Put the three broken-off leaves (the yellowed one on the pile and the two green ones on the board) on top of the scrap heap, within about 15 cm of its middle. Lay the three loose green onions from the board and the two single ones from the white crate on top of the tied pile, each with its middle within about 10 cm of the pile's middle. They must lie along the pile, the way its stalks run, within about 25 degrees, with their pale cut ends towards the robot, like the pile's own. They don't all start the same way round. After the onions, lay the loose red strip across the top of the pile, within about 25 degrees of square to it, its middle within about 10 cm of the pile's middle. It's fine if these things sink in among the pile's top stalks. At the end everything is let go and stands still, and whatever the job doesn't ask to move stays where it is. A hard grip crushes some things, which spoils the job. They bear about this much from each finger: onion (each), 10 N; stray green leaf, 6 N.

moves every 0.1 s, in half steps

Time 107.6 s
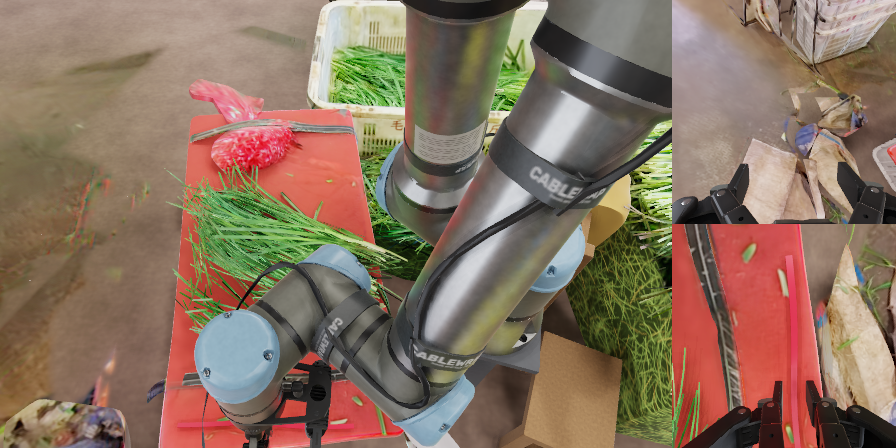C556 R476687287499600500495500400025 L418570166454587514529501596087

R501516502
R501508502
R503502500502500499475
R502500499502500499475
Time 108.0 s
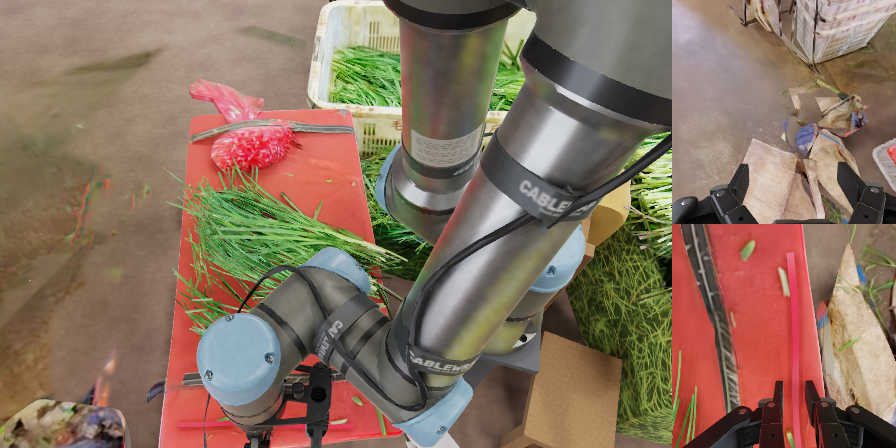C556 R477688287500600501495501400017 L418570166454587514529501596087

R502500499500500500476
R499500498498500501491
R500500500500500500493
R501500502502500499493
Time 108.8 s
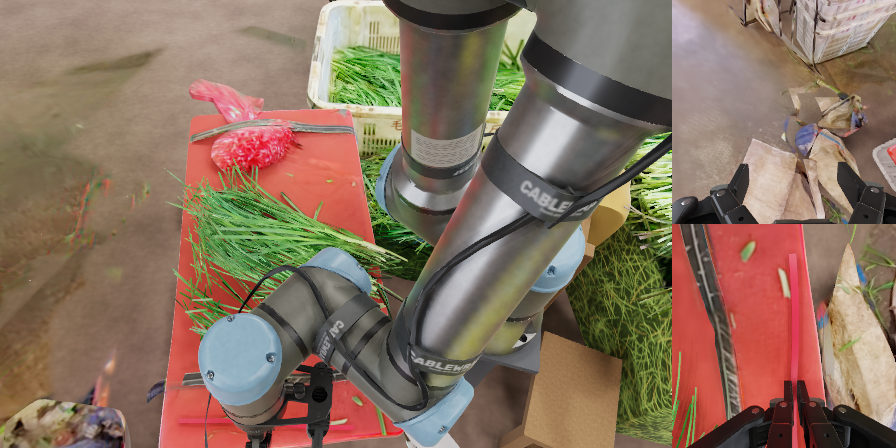C556 R477688287499600500495500400008 L418570166454587514529501596087

hold
R499474498
R499448498
R500410510
R501394524
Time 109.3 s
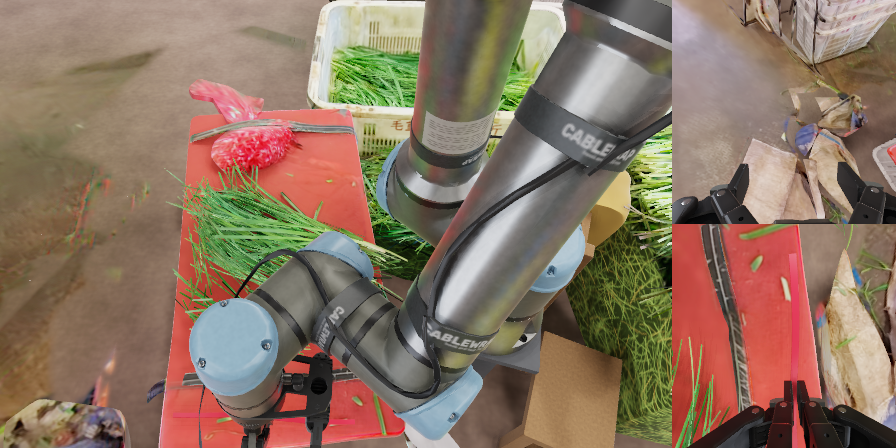C556 R477680287500600500495500400008 L418570166454587514529501596087

R501404537
R501426540
R501464527
R500484510
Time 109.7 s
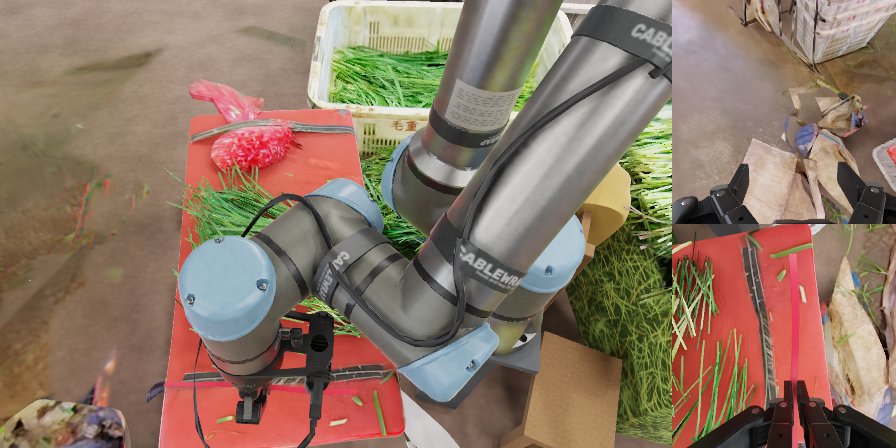C556 R477665294499600500495500400008 L418570166454587514529501596087

hold
hold
R498496520502486499493
R495490542504472499493
R490478584508444504493
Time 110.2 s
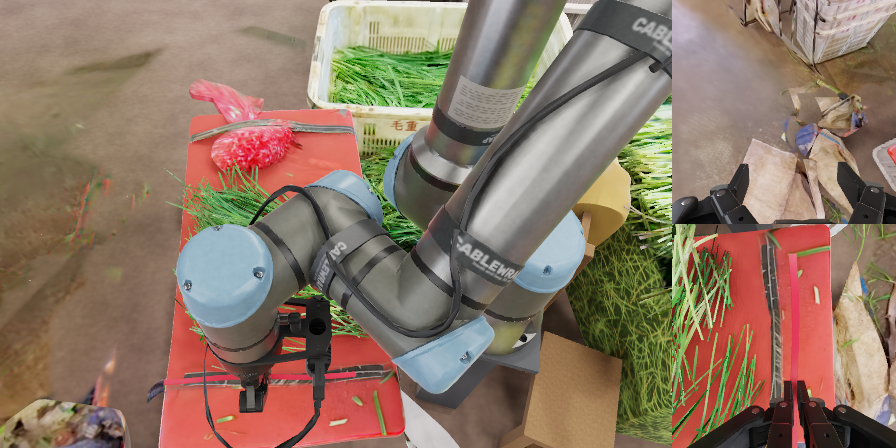C556 R476664299499600502507502400008 L418570166454587514529501596087

R487470609509428505493
R484462639510408510493
R482460649510402510493
R483460650507402512493
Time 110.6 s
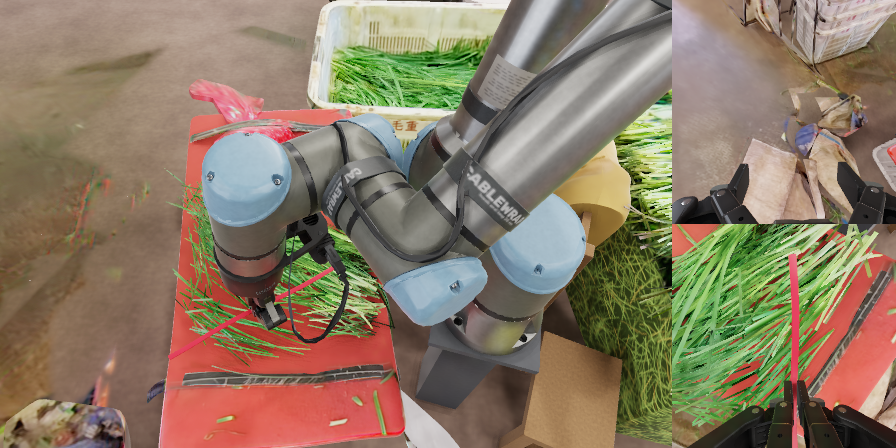C556 R474658319492600505552508415008 L418570166454587514529501596087

R483464643507406512493
R493490627503426510493
R503516614503442508493
R513542581501470504493
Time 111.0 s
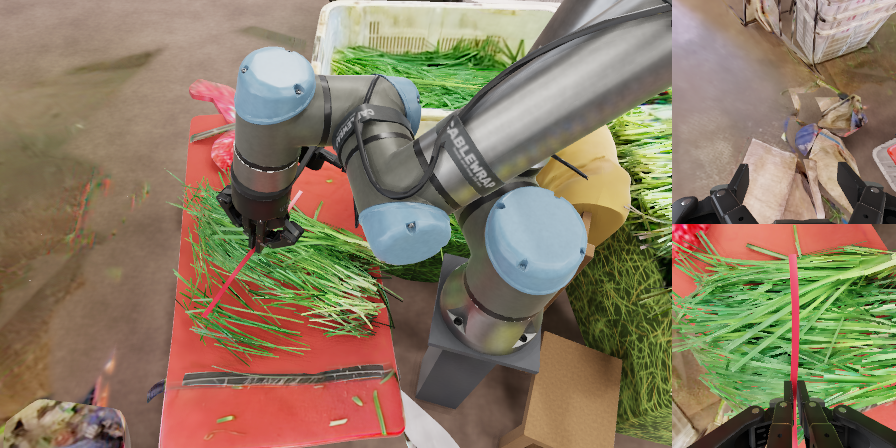C556 R472656346483599502587516453008 L418570166454587514529501596087

R514548557501486502493
R510534525
R506514511
hold
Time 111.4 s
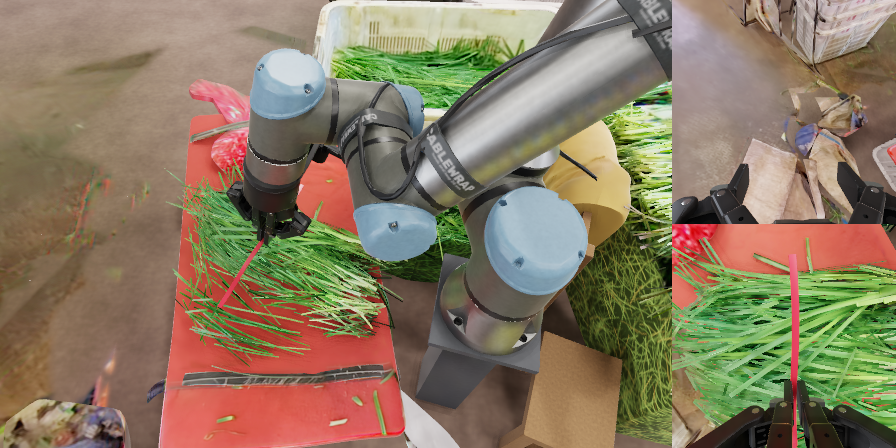C556 R473661351483599502588516456008 L418570166454587514529501596087

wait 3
R501524502
R501546502
R501558502
R500552500
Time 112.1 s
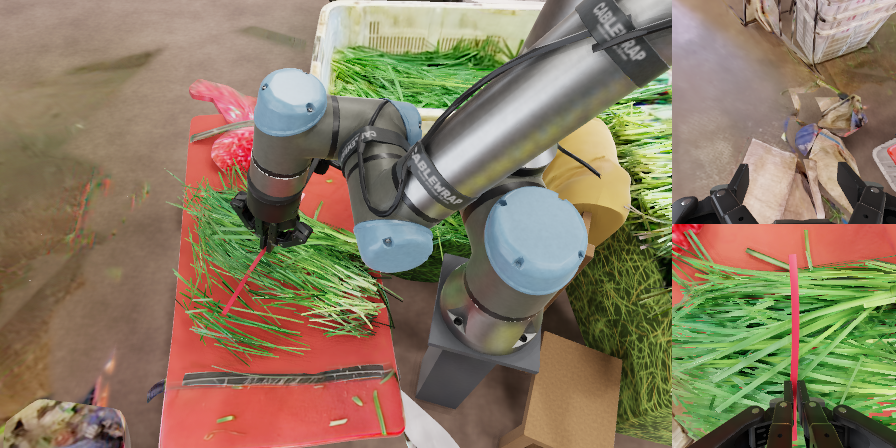C556 R474667351483599502588516456008 L418570166454587514529501596087

R500530500500500500514
R500512500500500500513
R500498500500500500513
hold
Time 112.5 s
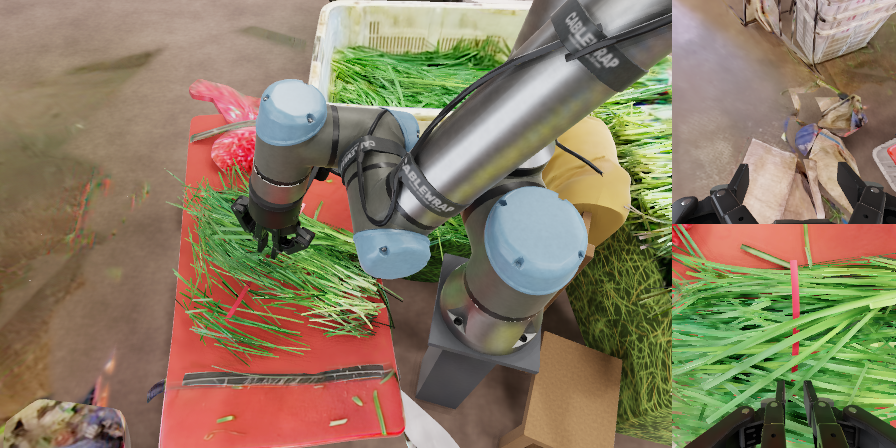C556 R474671351483599502588516456021 L418570166454587514529501596087

hold
hold
hold
R500470500
R500442500
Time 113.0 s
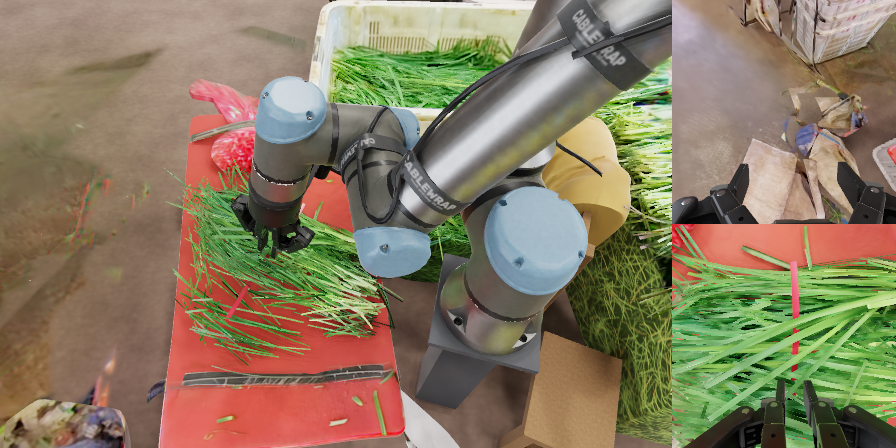C556 R474668351483599502588516456021 L418570166454587514529501596087

R502394499499500498540
R505370496499498496540
R511348494499498488540
R518350494499498483540
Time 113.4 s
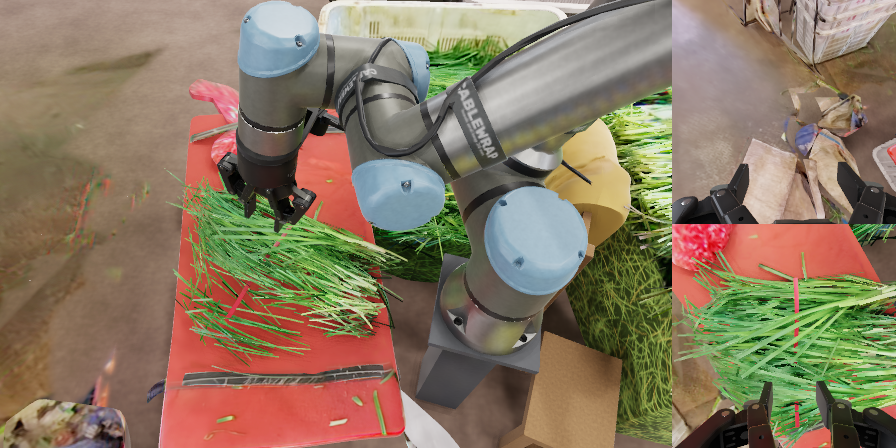C556 R475645350488599501589511457051 L418570166454587514529501596087

R521362491500500480540
R519374492499500483531
R515408493499500486519
R512430496500500490508
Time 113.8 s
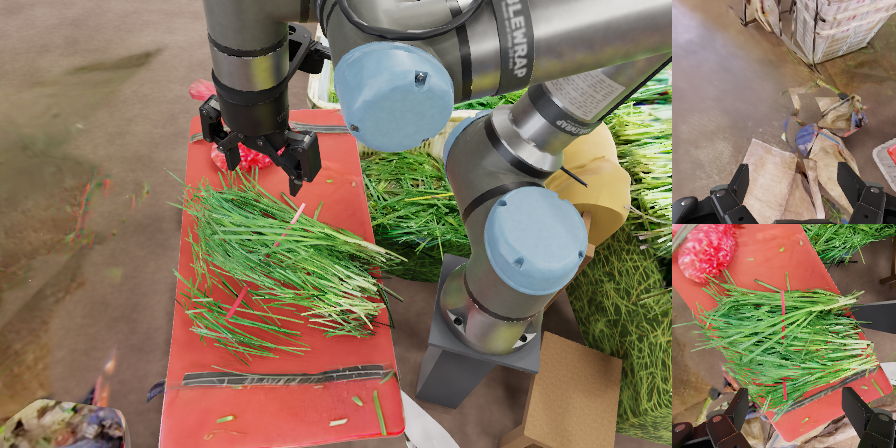C556 R478623349498600500590502457088 L418570166454587514529501596087

R506468498
R502486499
hold
hold
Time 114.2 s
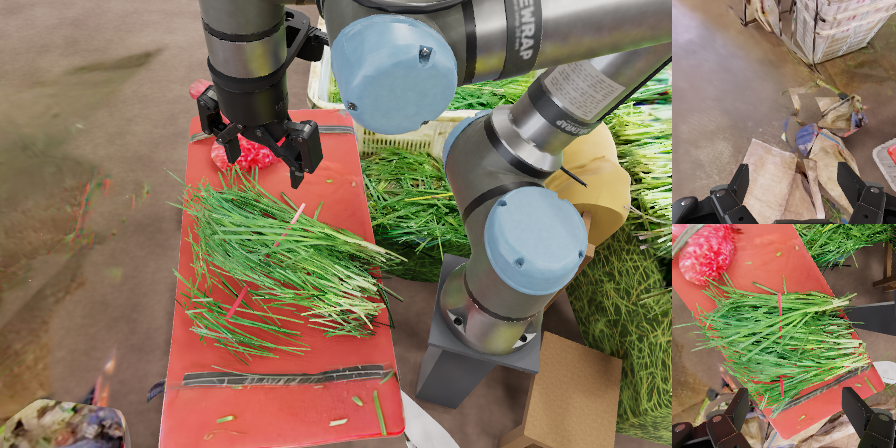C556 R479620349500600501590501457088 L418570166454587514529501596087

hold
hold
hold
hold
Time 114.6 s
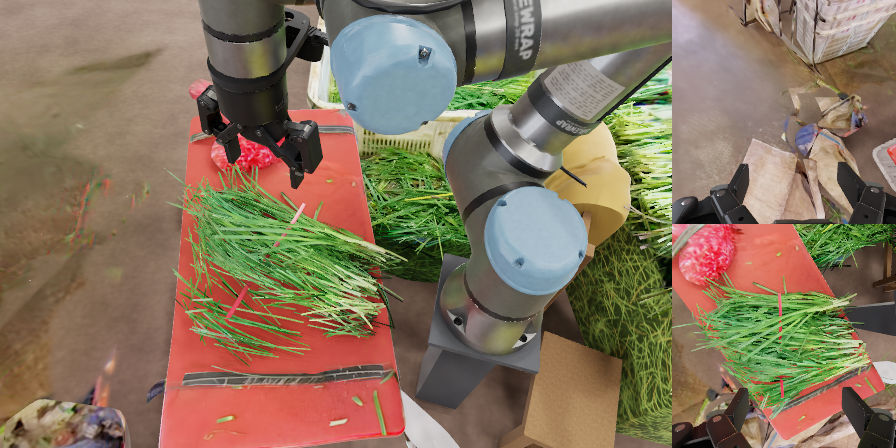C556 R479621349500600501590501457088 L418570166454587514529501596087

hold
hold
hold
hold
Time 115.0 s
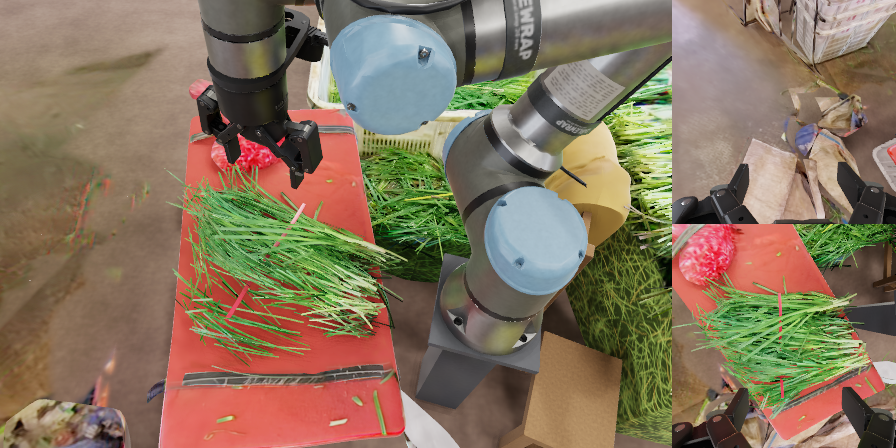C556 R479621349500600501590500457088 L418570166454587514529501596087

hold
hold
hold
hold
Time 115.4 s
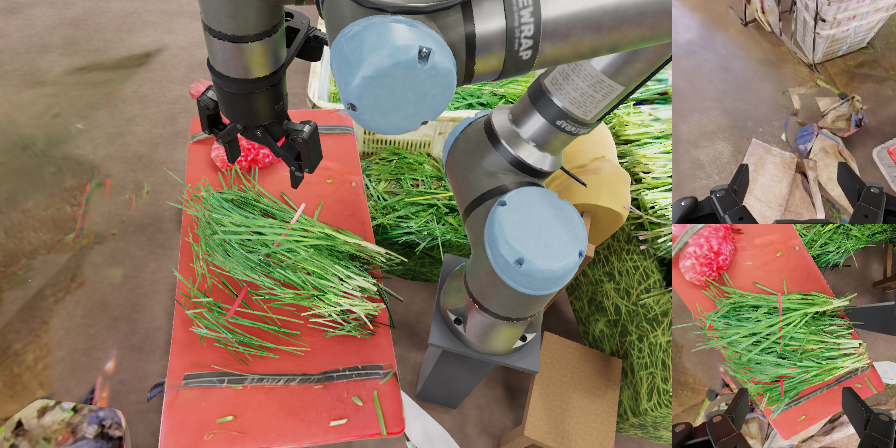C556 R479621349500600501590501457088 L418570166454587514529501596087

done
